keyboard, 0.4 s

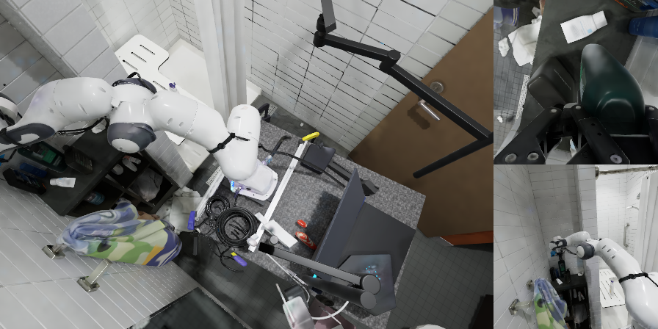R -795 921 385, 0 100 0, -93 0 37, 44. Camera 1267, 0 94 33, 100 0 0

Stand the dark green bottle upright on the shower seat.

> d3 r30 s41 q21 j4 x40
